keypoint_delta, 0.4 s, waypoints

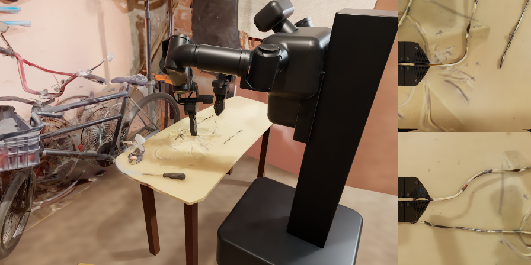R 115 734 1488, -10 99 -14, -87 -3 49, 3. L -26 723 1230, 8 100 -2, -18 0 -98, 3. Camera 765, 0 50 86, 100 0 0

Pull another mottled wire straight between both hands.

R536497502496501505505501503 L512494483508500515487500505
